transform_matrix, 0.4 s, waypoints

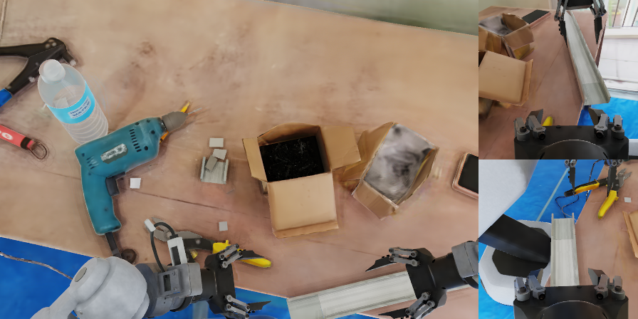R 178 -276 66, -9 61 -79, 99 14 0, 72. L 214 -89 66, 7 -74 -67, -100 -5 -4, 73. Camera 117 -39 992, 32 -3 -95, -8 -100 0
right matrix: -0.113 0.990 -0.088 0.178 0.778 0.144 0.612 -0.276 0.619 0.001 -0.786 0.066; gripper: 0.072
left matrix: 0.008 -0.998 0.067 0.214 -0.671 -0.055 -0.739 -0.089 0.741 -0.039 -0.670 0.066; gripper: 0.073

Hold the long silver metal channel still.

right matrix: -0.115 0.989 -0.088 0.178 0.777 0.145 0.613 -0.276 0.619 0.002 -0.785 0.065
left matrix: 0.004 -1.000 0.004 0.200 -0.690 -0.006 -0.723 -0.114 0.723 0.000 -0.690 0.066; gripper: 0.072
